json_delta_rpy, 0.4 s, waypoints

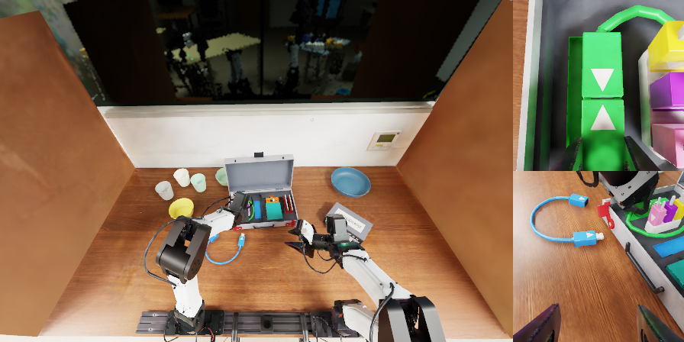R 252 -91 139, 30 85 -43, 95 -32 3, 44. L 414 130 45, 57 6 -82, 8 -100 -1, 24. Camera -75 20 878, 68 2 -74, 1 -100 -2

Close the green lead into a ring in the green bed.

{"right": {"position": {"x": 0.1, "y": 0.0, "z": 0.1}, "rotation": {"roll": -0.1, "pitch": 0.0, "yaw": 0.0}}, "left": {"position": {"x": -1.6, "y": 10.3, "z": -3.6}, "rotation": {"roll": 0.0, "pitch": 0.2, "yaw": -0.5}, "grip": 0.00}}
